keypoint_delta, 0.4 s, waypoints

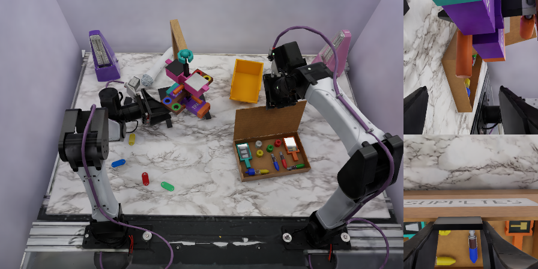R 236 749 543, -8 87 49, 99 0 17, 30. L -105 827 564, 90 11 42, 19 -97 -15, 52. Camera 936, 1 87 50, 100 -1 0

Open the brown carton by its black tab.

R500500506480499500520499506 L500500500501496499499504501
